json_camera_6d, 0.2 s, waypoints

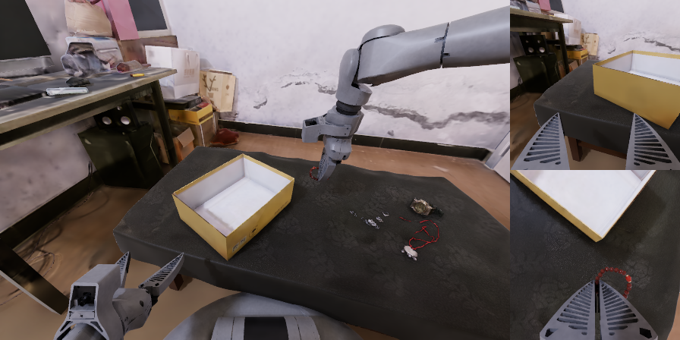R 216 26 666, -3 72 69, 6 -69 72, 4. L -243 213 498, -1 -20 98, 100 2 1, 119. Base. Camera 538, 0 -81 -58
{"right": {"position": [0.216, 0.026, 0.666], "rotation": [-0.998, -0.064, 0.025, 0.063, -0.689, 0.722], "gripper": 0.004}, "left": {"position": [-0.243, 0.213, 0.498], "rotation": [0.024, -0.980, -0.200, 1.000, 0.021, 0.013], "gripper": 0.119}, "base": [0.000, 0.000, 0.000]}

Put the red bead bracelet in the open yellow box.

{"right": {"position": [0.191, 0.020, 0.652], "rotation": [-0.998, -0.051, 0.024, 0.052, -0.656, 0.753], "gripper": 0.000}, "left": {"position": [-0.243, 0.213, 0.498], "rotation": [0.024, -0.979, -0.200, 1.000, 0.022, 0.013], "gripper": 0.119}, "base": [0.000, 0.000, 0.000]}
